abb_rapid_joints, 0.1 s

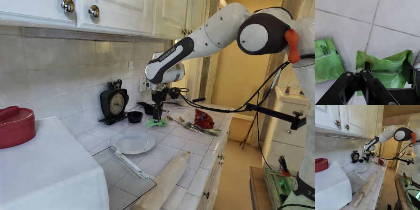R joints 3 31 -30 -100 20 125 -41, 604 -246 66, -2 3 -100, -13 99 3, 52. Camera 325 624 455, 30 -90 -31, -94 -33 6
MoveAbsJ [3.4,31.4,-29.8,-99.9,19.6,124.8,-40.9], vmax, fine, tool0;
g_MoveTo 51.6;

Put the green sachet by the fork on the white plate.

MoveAbsJ [9.0,29.4,-31.7,-102.3,18.9,127.0,-27.3], vmax, fine, tool0;
g_MoveTo 35.0;
